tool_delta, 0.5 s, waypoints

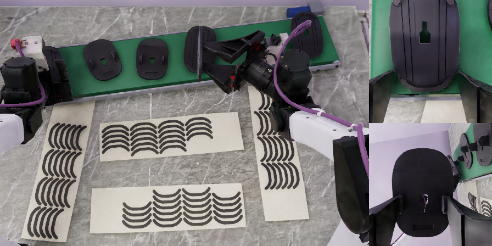R 71 678 448, -72 12 68, 0 99 -16, 64. L -322 810 443, -13 59 80, 99 1 15, 85. Camera 863, 2 92 39, 100 -2 0

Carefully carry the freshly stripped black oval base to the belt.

R500500500500500500485 L554501466498517497501
